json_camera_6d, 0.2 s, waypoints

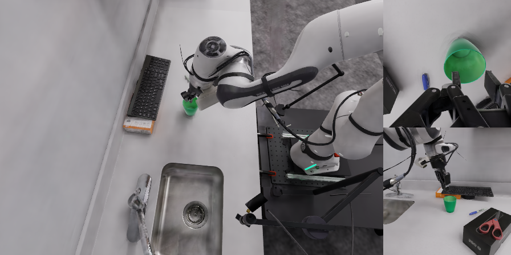R 12 -126 875, -13 26 96, -85 46 -24, 34. Camera 1030, 0 -45 -89
{"arm": {"position": [0.012, -0.126, 0.875], "rotation": [0.503, 0.849, -0.162, -0.855, 0.460, -0.240], "gripper": 0.034}}

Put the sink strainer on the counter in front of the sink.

{"arm": {"position": [-0.004, -0.042, 0.848], "rotation": [0.548, 0.759, -0.352, -0.837, 0.494, -0.237], "gripper": 0.034}}
